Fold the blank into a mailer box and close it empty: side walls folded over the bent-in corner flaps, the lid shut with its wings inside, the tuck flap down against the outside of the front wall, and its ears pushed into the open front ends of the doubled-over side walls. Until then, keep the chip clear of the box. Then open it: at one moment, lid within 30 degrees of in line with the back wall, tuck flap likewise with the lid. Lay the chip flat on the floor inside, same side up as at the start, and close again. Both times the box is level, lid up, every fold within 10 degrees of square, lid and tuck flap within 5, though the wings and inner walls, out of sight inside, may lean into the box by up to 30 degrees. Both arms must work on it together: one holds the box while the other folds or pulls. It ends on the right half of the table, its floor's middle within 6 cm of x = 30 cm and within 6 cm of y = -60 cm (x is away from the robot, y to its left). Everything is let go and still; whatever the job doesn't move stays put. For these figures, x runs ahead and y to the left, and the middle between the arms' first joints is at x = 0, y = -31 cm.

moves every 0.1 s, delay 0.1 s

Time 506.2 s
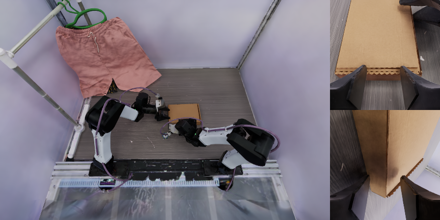C560 R540707348496566575496425566044 L507702358597525506506501400051

R503504497 L496504499
R502503497 L496504499
R502502498 L496504499
R502502498 L496504499
R502502498 L496504499
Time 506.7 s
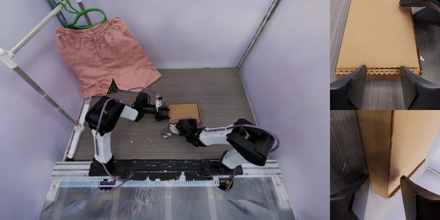C560 R541707348496566575496425566044 L507702358597525506506501400051

R502502498 L496503499
R502502498 L496504499
R502502498 L496504499
R502502498 L496503499
R502502498 L496503499498500502500
R502502498 L495502499498500502500
R502502498 L495501500
R502502498 L496500500
R502502498 L496500500
R501502498 L496500500
R502502498 L496500500
R502502498 L497500499
R502502498 L497500499
R502502498 L497501499
R501502498 L496500500
R501501498 L496500500
R501501498 L496500500
R502501499 L497500499
R502501499 L497500499
R502502499 L497500499
R501501498 L496500500
R501501499 L496500500
R501501499 L496500500
L497499499
L498498499
L498496500
L498494500
L497494500
L496494501
L496494501
L496493501
L497495501
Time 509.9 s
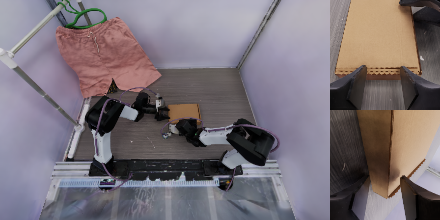C560 R541708348496566575496425566043 L507702358596526506506501400051

L497496500
L498498500
L497500500
L497500500
L497500500
L497500500
L497500500
L497500500
L497500500
L497500500
L497500500
L497500500
L497500500
L498497500
L498495499498500502500
L499491500
L499488500
L497487500499500501500
L495487500
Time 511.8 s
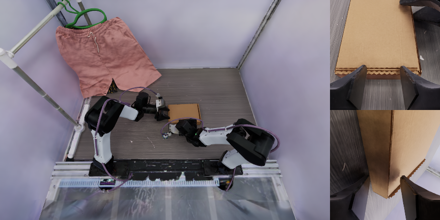C560 R541708348496566575496425566043 L507702358596527506506500400051

L496487501
L497487501
L498489500
L499490500
L499492500
L499493500
L499495500
L499497500
L498498499
L498498499
L498498499
L498498499
L498498499
L499498499
L499498499
L499498499
L499498499
L499498499
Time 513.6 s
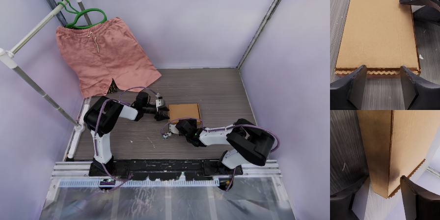C560 R541708348496566575496425566043 L507702358596528506506500400051

L500498499
L500498499
hold
L501498499
L501498499
L501498500
L501498500
L501498500
L501498500
L501498500
L501498500
L501498500
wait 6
R500499500
R500499501
R500498502
R500497501
R500496501
R500495501
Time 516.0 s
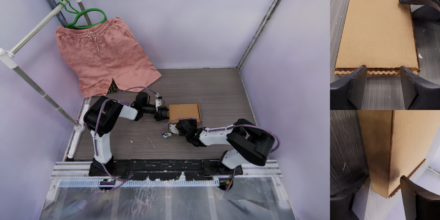C560 R541708348497567574496426567043 L506702358596528505505499400051

R499494502
R498493503
R496492504
R495492505
R494492506
